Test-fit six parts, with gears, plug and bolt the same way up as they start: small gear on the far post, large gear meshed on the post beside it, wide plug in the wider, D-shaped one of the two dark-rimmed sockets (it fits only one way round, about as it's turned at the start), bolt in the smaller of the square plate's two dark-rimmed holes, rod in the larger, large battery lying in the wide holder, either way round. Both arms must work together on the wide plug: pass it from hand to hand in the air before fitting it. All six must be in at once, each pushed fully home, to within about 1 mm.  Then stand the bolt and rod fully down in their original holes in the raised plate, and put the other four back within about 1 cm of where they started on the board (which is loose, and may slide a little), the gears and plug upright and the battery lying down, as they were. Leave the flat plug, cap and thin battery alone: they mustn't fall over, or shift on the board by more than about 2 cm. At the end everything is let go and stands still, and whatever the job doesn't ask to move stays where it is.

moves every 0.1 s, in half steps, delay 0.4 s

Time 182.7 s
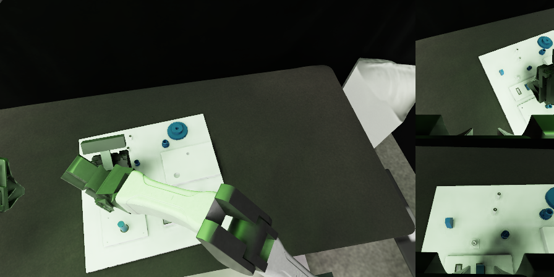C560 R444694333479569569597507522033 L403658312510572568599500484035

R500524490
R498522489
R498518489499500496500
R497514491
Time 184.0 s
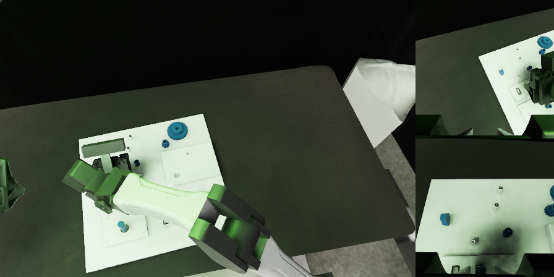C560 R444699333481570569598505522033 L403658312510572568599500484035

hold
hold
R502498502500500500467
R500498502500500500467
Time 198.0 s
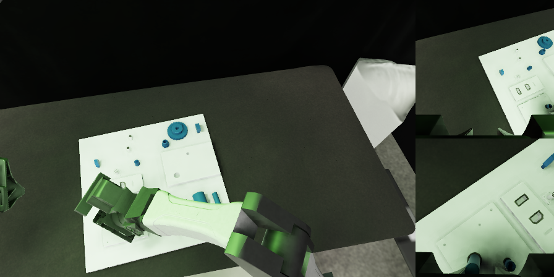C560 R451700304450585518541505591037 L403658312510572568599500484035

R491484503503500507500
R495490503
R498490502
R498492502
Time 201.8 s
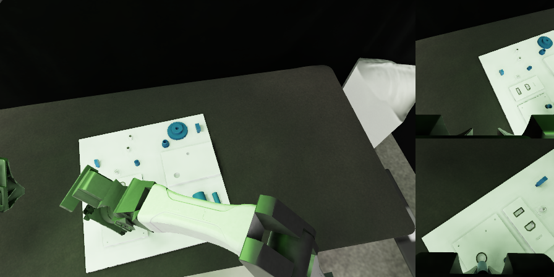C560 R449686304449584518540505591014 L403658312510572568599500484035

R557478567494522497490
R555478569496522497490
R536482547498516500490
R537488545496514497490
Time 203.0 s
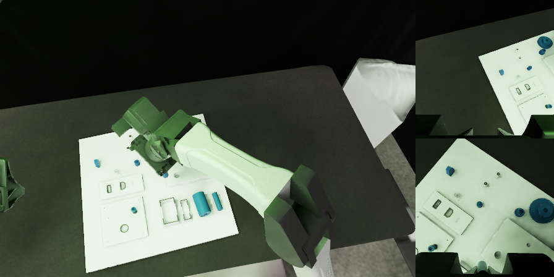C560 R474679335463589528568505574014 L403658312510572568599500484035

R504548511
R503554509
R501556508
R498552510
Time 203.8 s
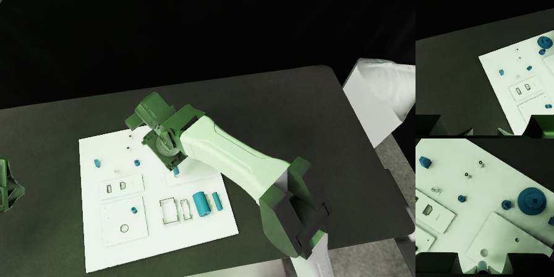C560 R479685338468591526571504570014 L403658312510572568599500484035

R498538510
R498532510
R499530508
R501530508
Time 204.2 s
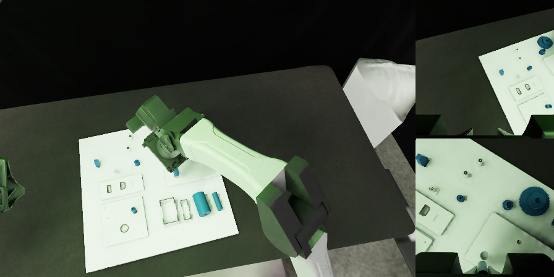C560 R479687338468591527571504570014 L403658312510572568599500484035

R501530506
R501530506
R501528504
R501518504
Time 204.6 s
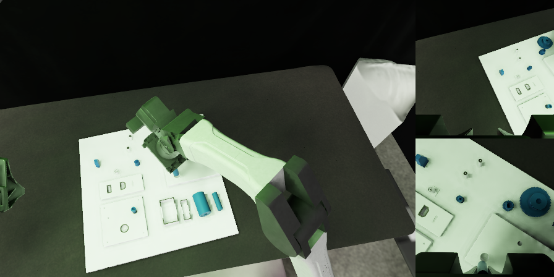C560 R479688339468591527571504570013 L403658312510572568599500484035

R499504504
R497496504
R498494502
R498496500
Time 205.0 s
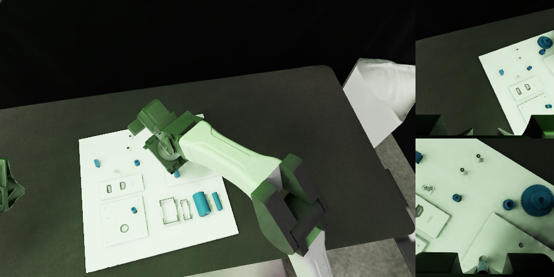C560 R479692339469591526572504570013 L403658312510572568599500484035

R500496500
R500496500
hold
R500496500
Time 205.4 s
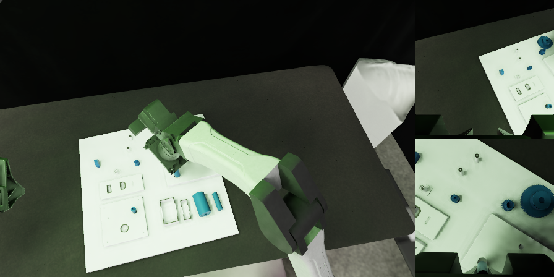C560 R479692340469591527572504570013 L403658312510572568599500484035

R500496500
hold
hold
R500496500
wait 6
R500500498
R500502498
R500506498498502500490
R502510498
R502512498496502497490
R502514498
R502514498
R502514498
R502514498
R502514498
R502514498
R502514498
R502512498
R500506500
hold
hold
hold
hold
hold
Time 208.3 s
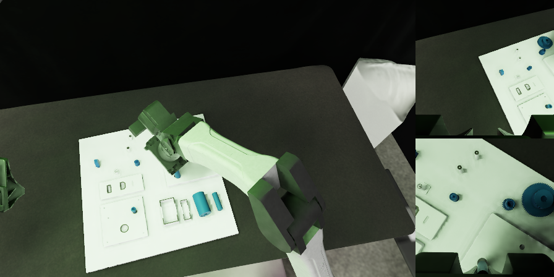C560 R479693339469592526572504569013 L403658312510572568599500484035

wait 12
R502502500
R500504502
R498506502
R497506506502500500490
R497508506504500503490
R497508506505500505490
R497510504509500508490
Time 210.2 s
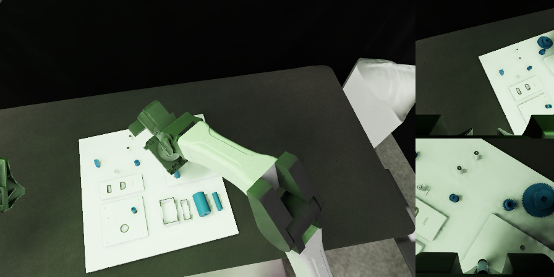C560 R479694340469592526572505569013 L403658312510572568599500484035

R500510500510500510490
R500500498514500513490
R500500498516500515490
R500500498517500517490
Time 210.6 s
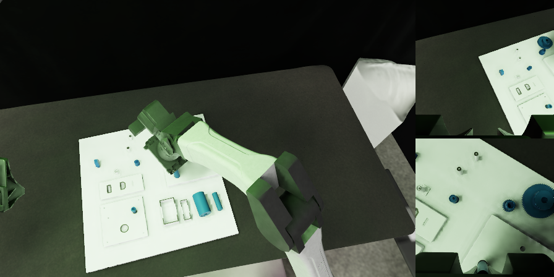C560 R479695340469591526572505569013 L403658312510572568599500484035

R500496498517500517490
R500496500518500515490
R500496500516500515490
R500496500512500510490
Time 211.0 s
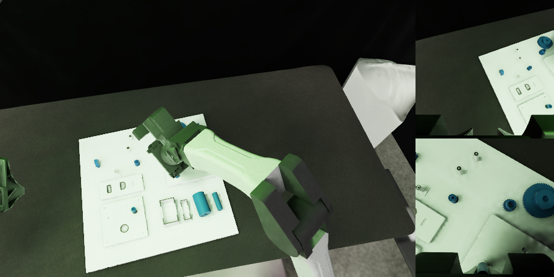C560 R479696339464588530572505569013 L403658312510572568599500484035

R498496500509500508490
R498496500505500505490
R500496500506500503490
R498496500506500503490
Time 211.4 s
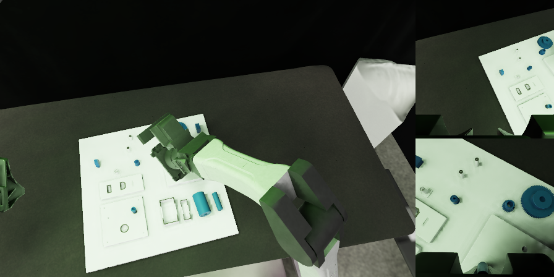C560 R480696339459584536572505570013 L403658312510572568599500484035

R498496500506500503490
R498496500506500503490
R500486500507500505490
R498476502507500505490
R498470502509500508521
R498464502509500508521
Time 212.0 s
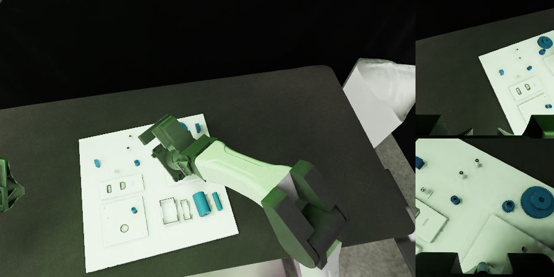C560 R480696339458583537572505570013 L403658312510572568599500484035

R498454502510500510520
R495440505512500512500
R493430507516500513500
R490426508516500515500
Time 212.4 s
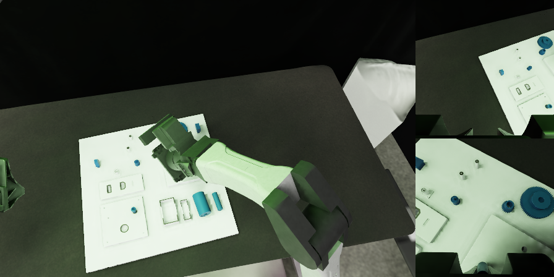C560 R480697339457582538572505570024 L403658312510572568599500484035

R491418506518500515500
R493412507517500517500
R488404500519498518500
R481400495521496520500
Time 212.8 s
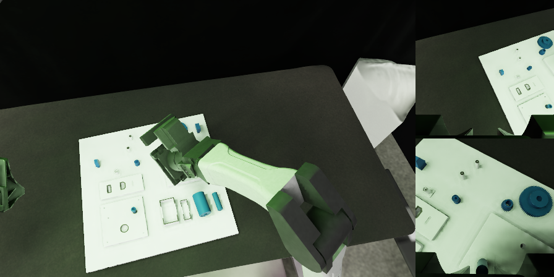C560 R480694338456581539572505570034 L403658312510572568599500484035

R462420473517488517500
R447444456514482513500
R430470439510478510500
R423486431507476507500
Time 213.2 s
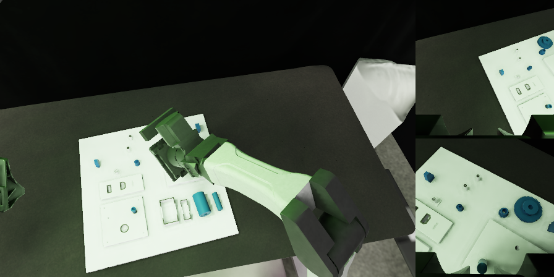C560 R480687339453577543571505570034 L403658312510572568599500484035

R424492438507476507500
R445490464507486507500
R445498466505486505500
R440504461503484505500
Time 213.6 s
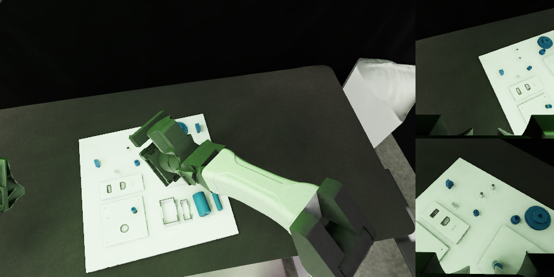C560 R472682330446574540564505577034 L403658312510572568599500484035

R431506455503482505500
R422506450503480505500
R421500455505480507500
R435486474506486509500
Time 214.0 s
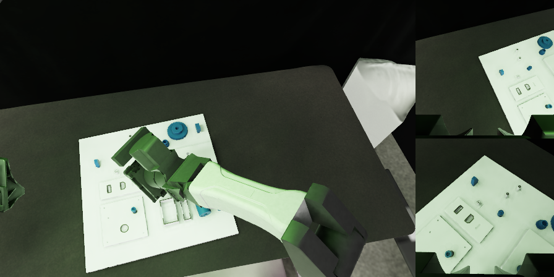C560 R466686323444576535558505581034 L403658312510572568599500484035

R451490487505490509500
R458494497505494507500
R464490500505494509500
R465494500503496507500
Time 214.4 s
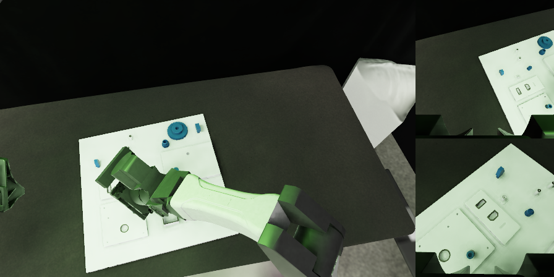C560 R459692315445578528550505586034 L403658312510572568599500484035

R469494501503496507500
R469494501503496507500
R470488499505496507500
R469486501505496509500
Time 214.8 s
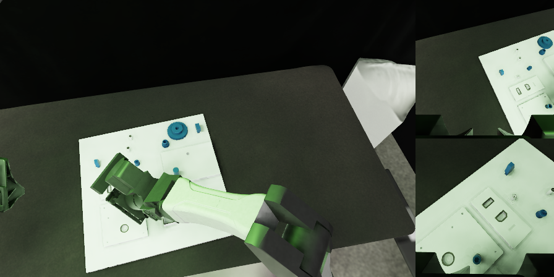C560 R457696314446580526549505587034 L403658312510572568599500484035

R469484501505496509500
R467486500505496509500
R469484503505496509500
R467484502505496509500
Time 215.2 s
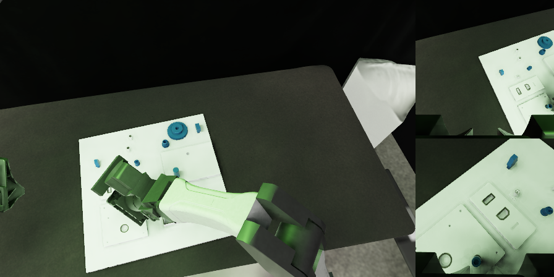C560 R457699314448582525549505587034 L403658312510572568599500484035

R467482502505496509500
R469482501505496509500
R471482501505496509500
R472482499505496509500
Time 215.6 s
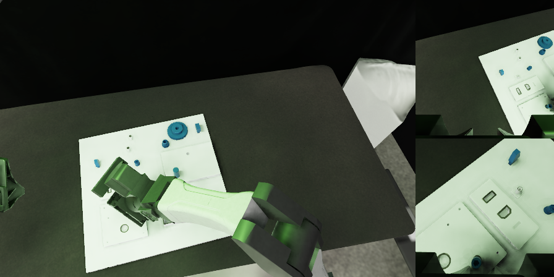C560 R457701314449583524549505587034 L403658312510572568599500484035

R471482501505496509500
R471482501505496509500
R474482499505496509500
R482484501505498507500
R487486502503498505500
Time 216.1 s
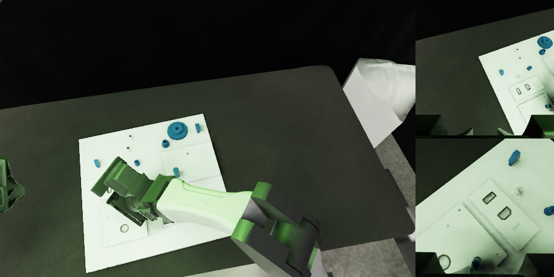C560 R456701314449583524549505587034 L403658312510572568599500484035

R495490503
R499492504
R502496502
R504498501
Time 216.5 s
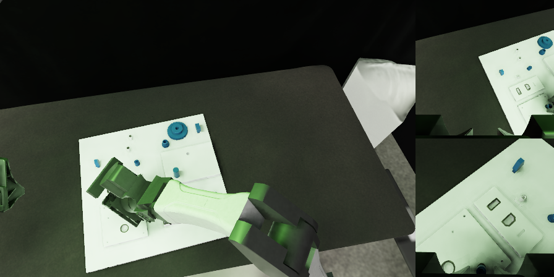C560 R454700313447581525548505588034 L403658312510572568599500484035

R504498501
R504498501
R502498500
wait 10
R502498500500500500465
R502498500500500500465
R502498500500500500479
R500498498500500500491
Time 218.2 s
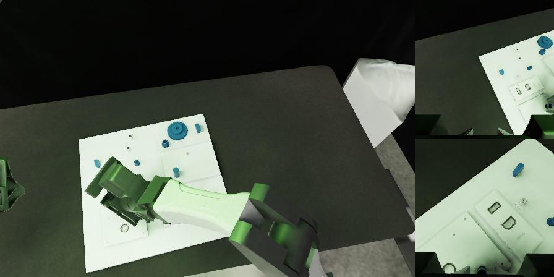C560 R453700314446580525547505588034 L403658312510572568599500484035

R500498498500500500491
R502498500500500500491
R502496500
R500494500
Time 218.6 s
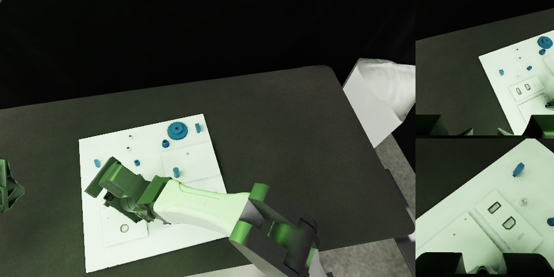C560 R453700314446580525547505588009 L403658312510572568599500484035

R498488500
R498480502
R498470502
R498464502
R498454502
R500448500
R504444503
R508444503500502500491
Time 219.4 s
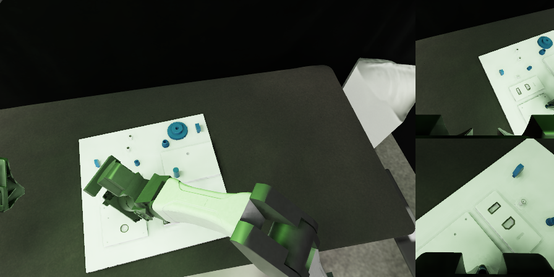C560 R453698314446581524547505588009 L403658312510572568599500484035

R521446520498506498491
R533450532497510495491
R549462553493516493491
R561474568492522490491
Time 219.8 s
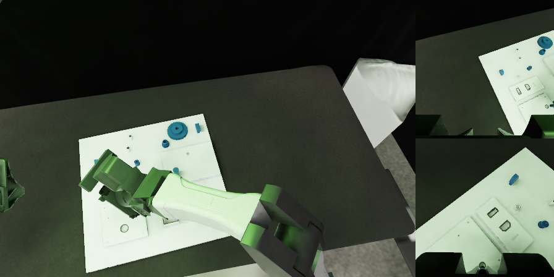C560 R452690314446580525547505588009 L403658312510572568599500484035

R560486563492520490491
R559498559490520488491
R557510557488518488491
R557518559486518487491
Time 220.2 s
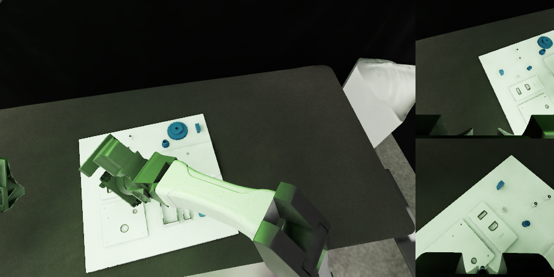C560 R456682320448581527552505585009 L403658312510572568599500484035

R559530565484520485491
R561542566483520483491
R560544561481520482491
R561544560483520483491
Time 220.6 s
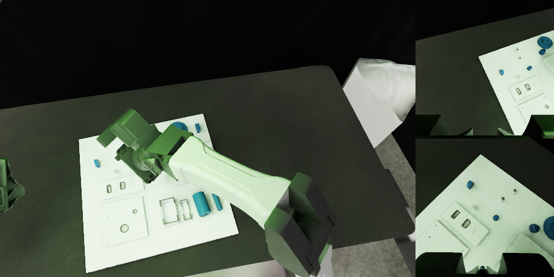C560 R465677331453583531561505579009 L403658312510572568599500484035

R561542560482520485491
R554542552484518485491
R552552550484516487491
R547558545484516487491
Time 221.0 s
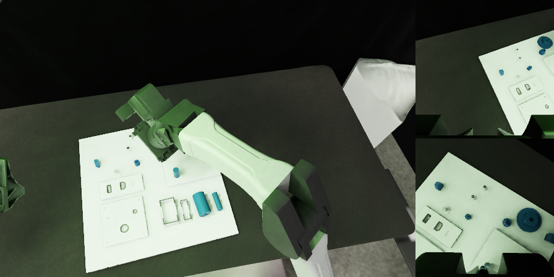C560 R474677343461586533571505570009 L403658312510572568599500484035

R535556531486510487491
R525558521490508490491
R516560513491506492491
R509562508493504495491
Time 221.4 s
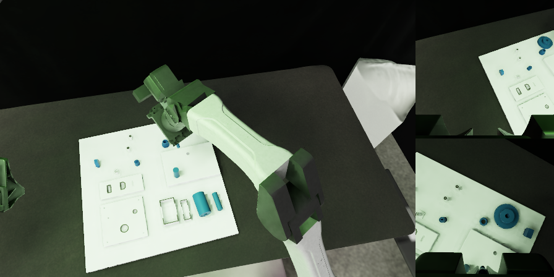C560 R482678353468589533578505563009 L403658312510572568599500484035

R507570507493502495491
R507570507493502495491
R505568507493502495491
R503564509494502497491
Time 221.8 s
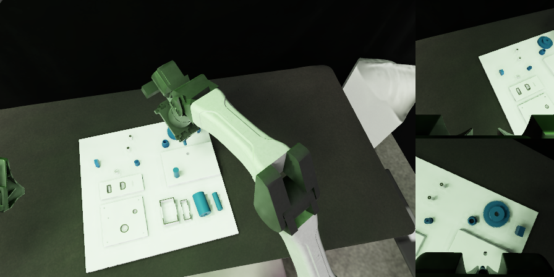C560 R485681356471590531580505560009 L403658312510572568599500484035

R503564509
R505566509496502497491
R505564509
R505560509
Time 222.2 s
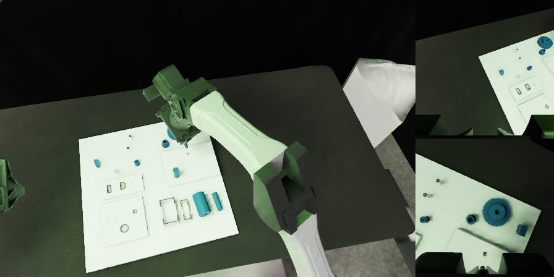C560 R486684355472591530580505560009 L403658312510572568599500484035

R502552511
R502546511
R502544511
R505544507496502497491
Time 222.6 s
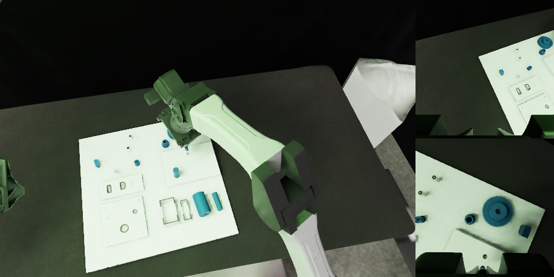C560 R486689355473592529580505560009 L403658312510572568599500484035

R505544505495502495491
R505544505495502495491
R505544505495502495491
R505538505494502497491
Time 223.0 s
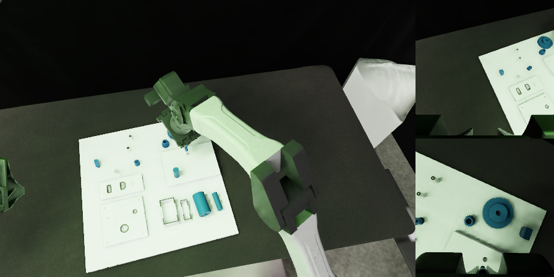C560 R486689356472591530580505560009 L403658312510572568599500484035

R506526503
R504510503
hold
R496496501
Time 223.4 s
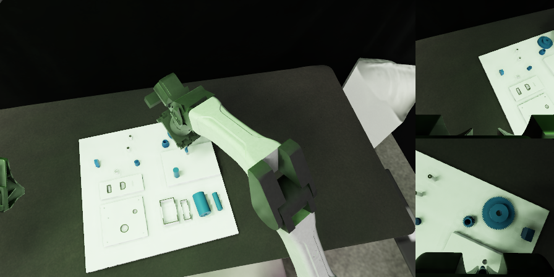C560 R486693356473592529580505559009 L403658312510572568599500484035

R496498499
hold
hold
hold
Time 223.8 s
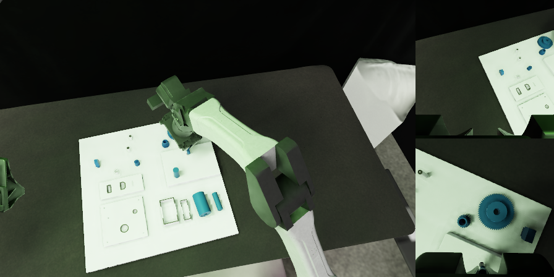C560 R487695357474592528581505559009 L403658312510572568599500484035

hold
R498500498
R498502498
R498506498
R499510496498500498491
R499512496
R501514494
R501512496
R501510496
R503510496
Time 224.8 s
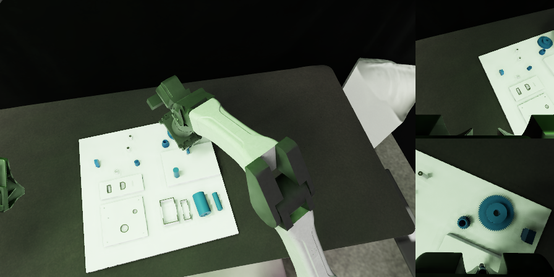C560 R486695357474592529581505559009 L403658312510572568599500484035

R503510496
R503510496
R501508496
R500506498
R500506498
R500506498
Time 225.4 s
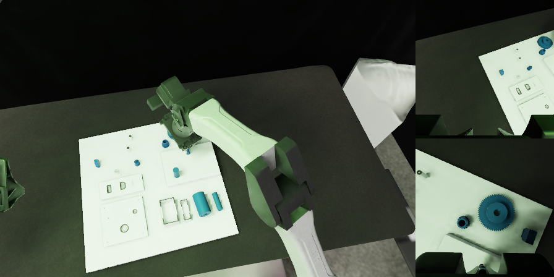C560 R487696357474592528581505559009 L403658312510572568599500484035

R500506498
R500506498
R500504498
R502504498
R502504498
R502504498
R500504498
R502504498
R500504498
R500504498
R500506500
R498506500
R498508502
R495508503
R496510501502498500491
R498508502504500503491
R500502500509500506491
R500502500513500508491
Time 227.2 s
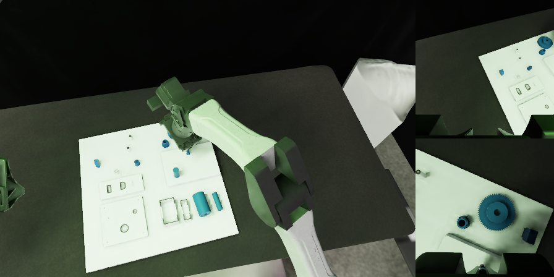C560 R486696357474592528581505558009 L403658312510572568599500484035

R500504498516500513491
R500506498518500513491
R500506498518500513491
R500506498518498513491
